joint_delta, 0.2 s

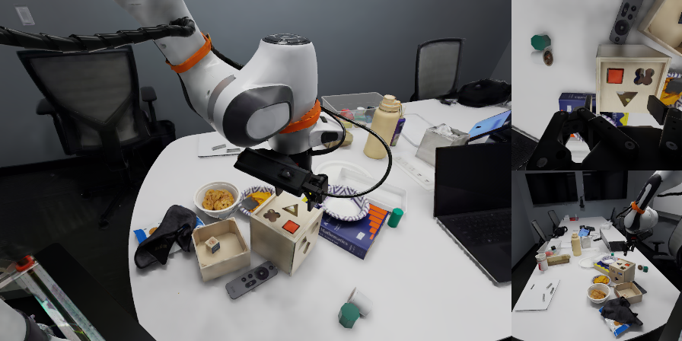R joints -3 10 -17 -140 7 160 -19, 491 -190 223, 14 -6 -99, 14 99 -4, 80. Camera 81 -339 632, 68 42 -60, 52 -85 0

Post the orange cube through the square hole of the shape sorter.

R502482499486498500502507
